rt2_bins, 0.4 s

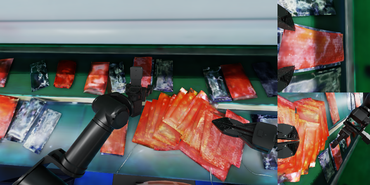R 255 -209 118, 39 75 -54, 89 -46 0, 0. L 461 102 8, 68 -3 -73, -5 -100 0, 78. Camera 153 53 645, 38 8 -92, 6 -100 -6

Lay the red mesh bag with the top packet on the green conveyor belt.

0 128 128 128 128 128 128 255 129 129 130 128 127 129 0
